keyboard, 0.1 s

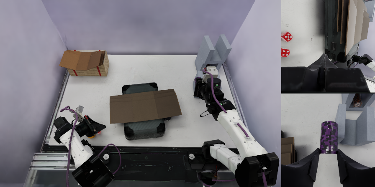R 300 755 516, 3 47 88, 100 -1 -2, 39. L -217 852 345, 58 48 66, 58 -81 8, 0. Camera 949, -2 84 54, 100 2 0

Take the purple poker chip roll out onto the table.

R> a8 f9 s4 x13
